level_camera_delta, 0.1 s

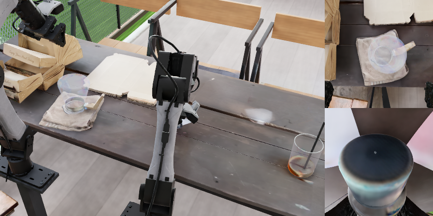R 6 852 985, -38 92 -11, 25 -1 -97, 40. L -351 564 1066, 20 88 43, 90 1 -43, 94. Camera 877, 0 62 79, 100 0 0

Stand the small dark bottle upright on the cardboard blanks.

R501458501501499498460 L500500500
